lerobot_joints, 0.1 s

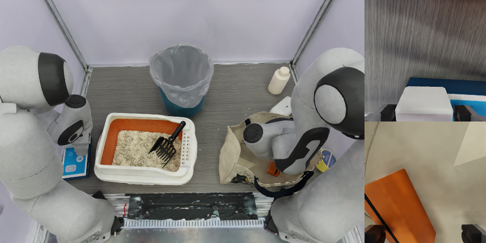R joints -17 9 -25 -170 -74 154 2, 230 -338 42, 5 -49 -87, 74 60 -29, 78. L joints 21 17 46 -162 41 175 98, 323 473 51, -4 27 -96, -98 -17 0, 56. Camera -123 15 956, 50 2 -86, -1 -100 -3
{"right_j1.pos": -16.9, "right_j2.pos": 8.7, "right_j3.pos": -25.3, "right_j4.pos": -169.5, "right_j5.pos": -73.8, "right_j6.pos": 153.8, "right_j7.pos": 1.7, "right_grip.pos": 100, "left_j1.pos": 21.4, "left_j2.pos": 17.5, "left_j3.pos": 46.1, "left_j4.pos": -162.2, "left_j5.pos": 41.2, "left_j6.pos": 174.6, "left_j7.pos": 98.2, "left_grip.pos": 71}

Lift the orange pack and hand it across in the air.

{"right_j1.pos": -17.4, "right_j2.pos": 3.0, "right_j3.pos": -25.7, "right_j4.pos": -171.7, "right_j5.pos": -70.3, "right_j6.pos": 150.2, "right_j7.pos": -3.5, "right_grip.pos": 100, "left_j1.pos": 21.4, "left_j2.pos": 17.5, "left_j3.pos": 46.1, "left_j4.pos": -162.2, "left_j5.pos": 41.2, "left_j6.pos": 174.6, "left_j7.pos": 98.2, "left_grip.pos": 72}
